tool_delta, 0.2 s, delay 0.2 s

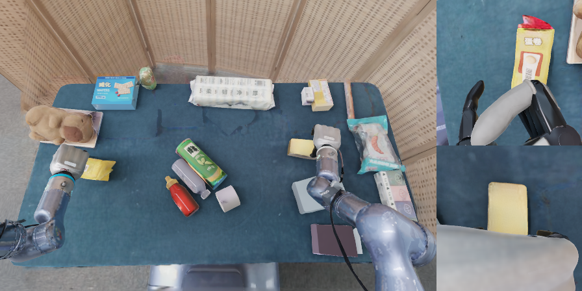R 347 800 315, -26 96 5, 14 -1 99, 75, tips -31 86 125, -50 150 133, -43 84 83, -61 79 76, -73 80 61. L -454 721 189, -27 95 -15, 7 17 98, 84, tips 20 81 133, 31 154 141, 29 76 82, 46 81 73, 59 83 56. Camera 858, 0 93 36, 100 0 0

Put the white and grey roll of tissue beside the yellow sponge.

R565440505513537482512t500499501i500501500 L500500500500500500504t500500500i500500500
